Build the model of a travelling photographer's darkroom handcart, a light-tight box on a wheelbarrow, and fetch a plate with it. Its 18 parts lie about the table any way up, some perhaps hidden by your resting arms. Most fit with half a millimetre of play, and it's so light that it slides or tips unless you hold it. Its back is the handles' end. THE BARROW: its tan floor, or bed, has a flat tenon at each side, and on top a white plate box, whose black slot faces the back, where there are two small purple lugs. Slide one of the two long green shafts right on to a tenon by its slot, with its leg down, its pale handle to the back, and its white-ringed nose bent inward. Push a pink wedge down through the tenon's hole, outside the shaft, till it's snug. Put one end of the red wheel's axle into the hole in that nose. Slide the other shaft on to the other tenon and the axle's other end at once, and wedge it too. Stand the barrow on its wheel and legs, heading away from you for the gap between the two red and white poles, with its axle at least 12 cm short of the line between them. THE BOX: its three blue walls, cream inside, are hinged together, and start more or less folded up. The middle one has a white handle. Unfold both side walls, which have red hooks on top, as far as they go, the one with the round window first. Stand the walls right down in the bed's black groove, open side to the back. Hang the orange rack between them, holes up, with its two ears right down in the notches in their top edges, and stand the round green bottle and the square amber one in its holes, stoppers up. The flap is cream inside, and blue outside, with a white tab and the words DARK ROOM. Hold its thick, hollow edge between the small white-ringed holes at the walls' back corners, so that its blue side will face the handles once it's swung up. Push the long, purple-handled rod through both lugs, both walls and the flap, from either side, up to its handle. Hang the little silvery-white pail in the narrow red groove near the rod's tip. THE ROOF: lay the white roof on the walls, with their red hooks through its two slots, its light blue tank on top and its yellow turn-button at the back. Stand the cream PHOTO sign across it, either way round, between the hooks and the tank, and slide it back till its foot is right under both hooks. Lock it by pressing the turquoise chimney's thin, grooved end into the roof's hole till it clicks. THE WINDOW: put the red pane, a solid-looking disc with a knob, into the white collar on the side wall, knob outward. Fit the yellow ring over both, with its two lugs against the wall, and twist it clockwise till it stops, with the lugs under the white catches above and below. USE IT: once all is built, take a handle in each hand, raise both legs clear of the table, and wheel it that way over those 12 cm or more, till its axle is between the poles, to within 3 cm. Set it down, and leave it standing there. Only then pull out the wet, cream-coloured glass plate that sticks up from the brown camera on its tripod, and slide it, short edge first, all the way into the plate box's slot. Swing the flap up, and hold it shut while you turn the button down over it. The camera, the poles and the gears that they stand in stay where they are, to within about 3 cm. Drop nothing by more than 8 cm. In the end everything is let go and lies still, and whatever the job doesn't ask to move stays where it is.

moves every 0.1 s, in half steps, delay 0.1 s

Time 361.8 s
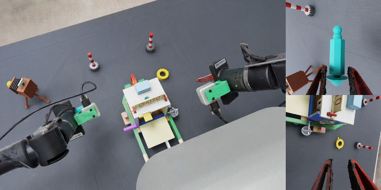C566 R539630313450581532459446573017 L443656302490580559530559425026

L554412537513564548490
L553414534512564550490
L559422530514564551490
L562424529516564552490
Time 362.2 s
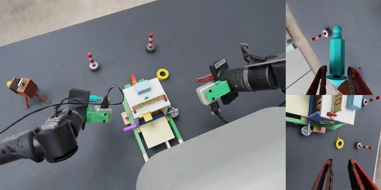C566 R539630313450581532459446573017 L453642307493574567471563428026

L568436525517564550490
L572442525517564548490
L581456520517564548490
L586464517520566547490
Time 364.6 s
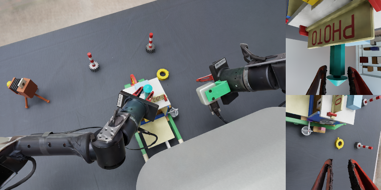C566 R539630313450581532459446573017 L501638312533552579408499540026

L501504496501486498490
L507504494501488498490
L507510494501488498490
L505508493501488498490
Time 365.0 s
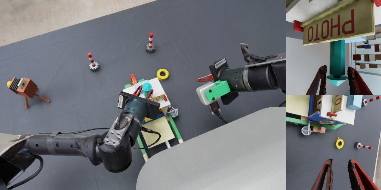C566 R539630313450581532459446573017 L500637313527550582405498532026

L506508491498492499490
L505506493498494499490
L503504497
L503504497
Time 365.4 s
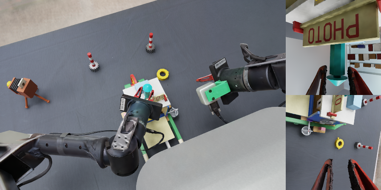C566 R539630313450581532459446573017 L501638313521549584403497526026

L499504497
L497504497
L499504497
hold
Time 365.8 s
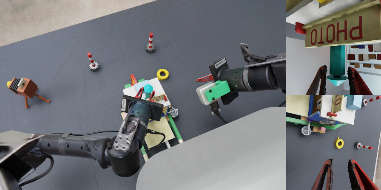C566 R539630313450581532459446573017 L501638312521550584403498525026

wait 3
L498502499
L498504499
L498506499
L501506498
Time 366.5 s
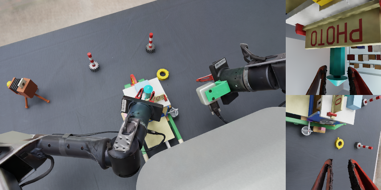C566 R539630313450581532459446573017 L501639312521550584403498525026

L498504499
hold
hold
hold
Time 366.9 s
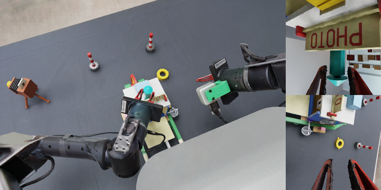C566 R539630313450581532459446573017 L501639312521550584403499525026

hold
L497500501
L495500502499500502490
L497500503
hold
L502504501
L503508499
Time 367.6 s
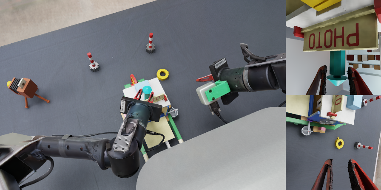C566 R539630313450581532459446573017 L500639312520550584403498524026

L503510499
L503512499
L502514501
L502518501
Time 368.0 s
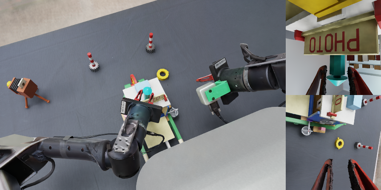C566 R539630313450581532459446573017 L501641312520550584403498525026

L500518500
L500518500
L500518500
L500522500
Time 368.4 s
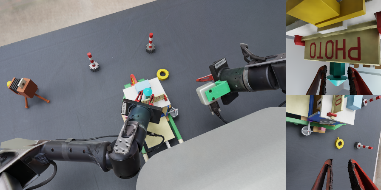C566 R539630313450581532459446573017 L501643312521549585403498525025

L497520501
L498516499
L500510500
L500508500
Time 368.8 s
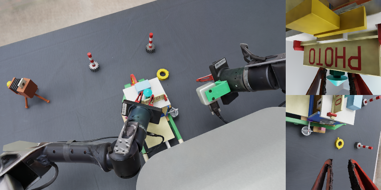C566 R539630313450581532459446573017 L501645312521549585403498525025

L498508499
L498508499
L500508500
L500508500
L498508499
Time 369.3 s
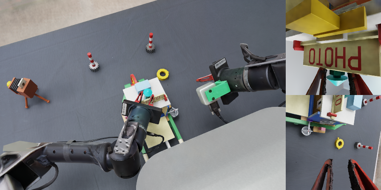C566 R539630313450581532459446573017 L501645312521548585403498525025

L499508497
L501508498
R527524519503494488500 L501502498
R556550538505488476500 L501498498
R582572554506488468509 L501498498496498499514
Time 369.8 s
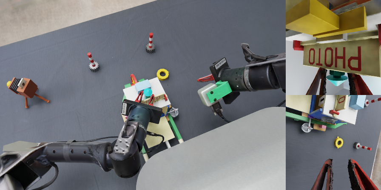C566 R540631313451581532454445569017 L501645312521548585403498525025

R594578562510486465509 L501498498498498499509
R597582563510486465510 L500498500500500500506
R600582562511486463506 L503498499
R601582560511484463509 L499488482
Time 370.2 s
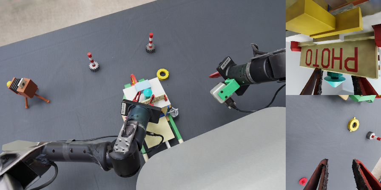C566 R556645324466588533433453557028 L500645312520550585403498524034

R599582559511484463507 L496480468
R601584560511486463508 L493472458
R597584559511484463505 L488466461
R598582557511484463500 L491470468
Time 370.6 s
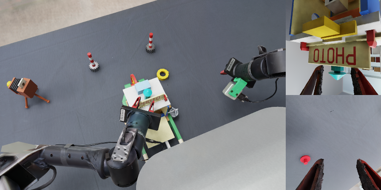C566 R576662338486591539413470539040 L500644306521552583403499525034

R598582557511484463500 L493472480
R593578553510484465500 L497480492
R586574548508484469500 L498484499
R566558535505488476500 L497486503
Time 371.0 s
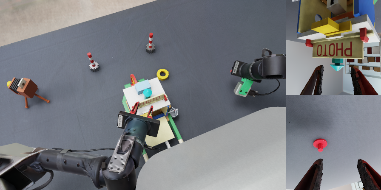C566 R592675349502589546404488527041 L499642302521552583403499525034

R549542524503494482500 L497486501
R523522512502496490500 L499486502
R507510503 L499486502
R498504499 L499490504
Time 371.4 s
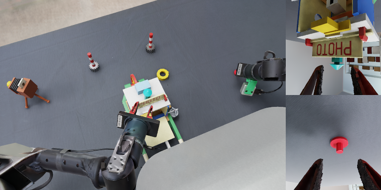C566 R603683355510586549402500521041 L499641302521551583403499525034

R496502500 L499494502
R496502500
hold
hold
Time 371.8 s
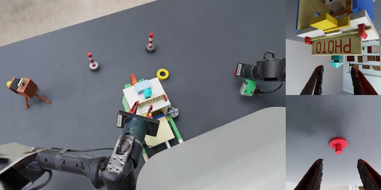C566 R603683355510586549402500520041 L499640302521551584403499525034

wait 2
R504518512
R504538521
R504546523500500500491
R500544522500500500491
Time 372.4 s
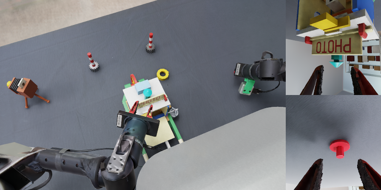C566 R603687357510586550402500521041 L499640302521551584403499525034

R500532515500500500493
R499520508
R499508504
hold
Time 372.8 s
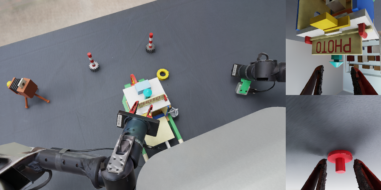C566 R604693361510586550402500521031 L499640302521551584403498525034

R500500500500500500469
R500500500499500502469
R498500499499500502483
R500500500500500500490
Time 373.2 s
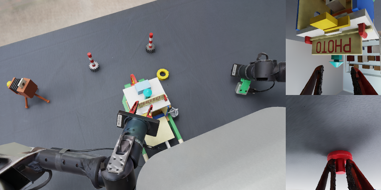C566 R603694361510586550402500520011 L499640302521551584403498525034

R502500501500500500490
R500500500500500500490
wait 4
R501476496
R500452494
R471442480488506514490
R442440472478512528490
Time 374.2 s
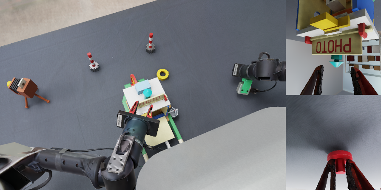C566 R603690359509588547402499521011 L499640302521551584403498525034

R404448459468520543490
R382458450459524553490
R371460446456524556490
R366462446454524555490
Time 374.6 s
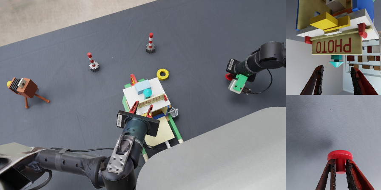C566 R585682348486597522410478539011 L499640302521551584403498525034

R369466445452524554490
R371468441452524554490
R371468439452526554490
R373470440450526553490
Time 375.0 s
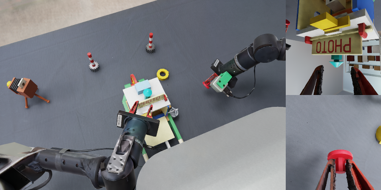C566 R558674336450587495432464564011 L499640302521551584403498525034

R374472438450524553490
R375474436451522551490
R391480443462516541490
R408488450473512530490
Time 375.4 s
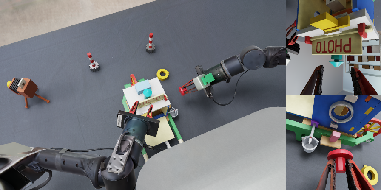C566 R536668326422561483456468584011 L499640302521551584403499525034

R440494463485504516490
R463498474494498504490
R481498488
R490496492
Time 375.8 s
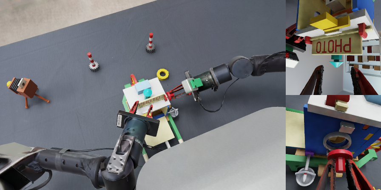C566 R523667320415549481465474590011 L499640302521551584403499525034

R495496496
R497496497
R497496497
R497496497
R497498497
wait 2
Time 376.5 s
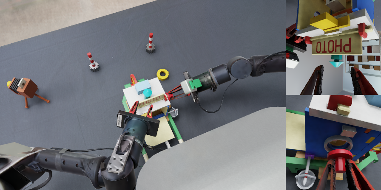C566 R523667319415548480464473590011 L499640302521551584403499525034

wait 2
R496498499
R494496500
R492496499503500499490
R493498497
R493498497
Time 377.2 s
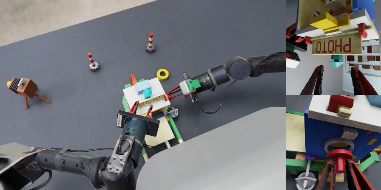C566 R522667319415549481465474590011 L499640302521551584403499525034

R494498498501502498490
R496498500
R497496501
hold
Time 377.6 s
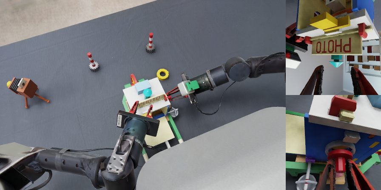C566 R521667318415550481465474590011 L499640302521551584403499525034

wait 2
R500500500
R501502498501498498490
R497500497
R494498498
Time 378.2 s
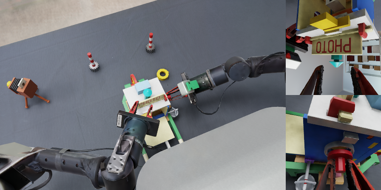C566 R521667318415550482465473590011 L499640302521551584403499525034

R493500497
R491500496
R489500496
R490500494
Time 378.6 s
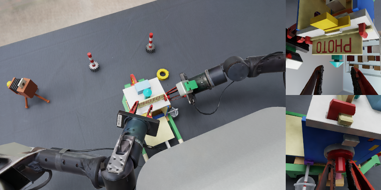C566 R520667318416550481465474590011 L499640302521551584403499525034

R491500496
R493500497
R496500499
hold
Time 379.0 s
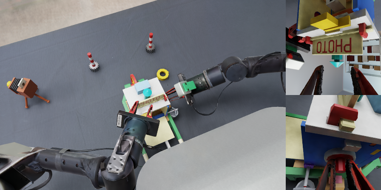C566 R518667317416551481464474590011 L499640302521551584403499525034

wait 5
R498500499499500502514
R498500499499500502506
hold
R504502500
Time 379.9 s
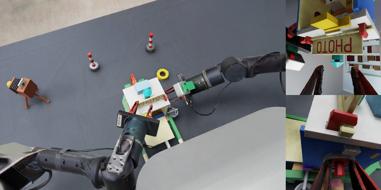C566 R517666317415550481464473589019 L499640302521551584403499525034

R504502501
R504500501
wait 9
R500500500500500500511
R500500500500500500511
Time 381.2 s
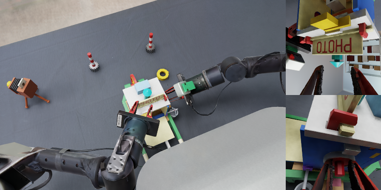C566 R517666317415550481464473589019 L499640302521551584403499525034

R500500500500502500507
hold
hold
hold
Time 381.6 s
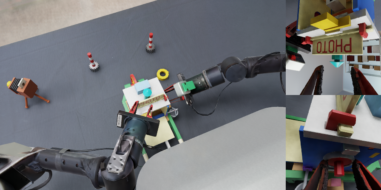C566 R517666317415550481465474590028 L499640302521551584403499525034

hold
hold
hold
R517490505
R536478508500498500500
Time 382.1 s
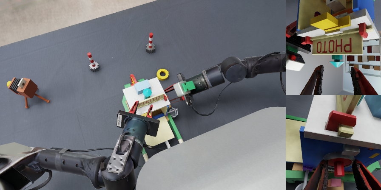C566 R518666317415549481465473590028 L499640302521551584403499525034

R550482527499504493506
R549490544498508488506
R530520575497516475525
R512548600493524463522
